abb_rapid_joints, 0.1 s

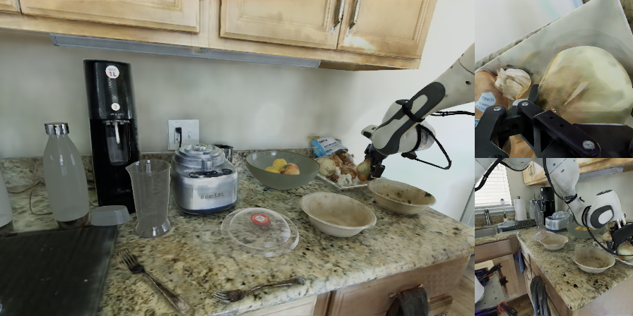R joints -9 43 -9 -100 0 169 -73, 733 -242 53, 39 -23 -89, -76 46 -45, 86. Camera 93 668 394, 87 -39 -31, -39 -92 6
MoveAbsJ [-9.1,43.1,-9.0,-99.8,0.5,169.0,-73.5], vmax, fine, tool0;
g_MoveTo 86.3;

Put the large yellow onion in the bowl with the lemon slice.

MoveAbsJ [-7.8,34.7,-10.2,-105.8,-0.3,166.7,-73.4], vmax, fine, tool0;
g_MoveTo 45.9;
